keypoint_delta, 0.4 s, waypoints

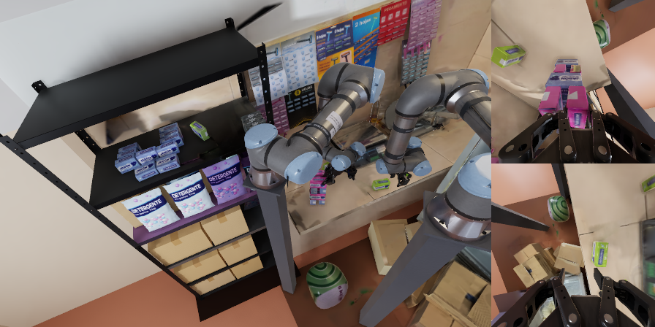R 650 1245 876, 0 100 0, -13 0 99, 64. L 242 1183 893, -49 87 9, -18 0 -98, 40. Camera 1428, -14 72 68, 98 19 0

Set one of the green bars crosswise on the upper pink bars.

R500500501502500495501500504 L500470500498500488502500512
